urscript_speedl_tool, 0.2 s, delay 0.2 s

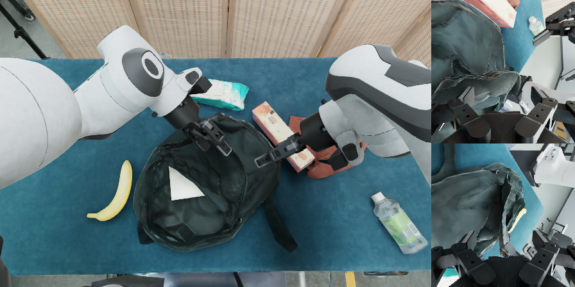R 116 616 209, -71 67 -20, -53 -70 -47, 85. L -1 639 240, 60 67 -44, 54 -74 -40, 85. Camera 841, 0 93 37, 100 0 0

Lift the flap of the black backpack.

speedl(in_tool([0.000, 0.000, 0.000, 0.00, 0.00, 0.00]), a=5) # right
rq_move(0) # right
speedl(in_tool([0.001, 0.002, 0.006, 0.00, 0.00, 0.00]), a=5) # left
rq_move(0) # left
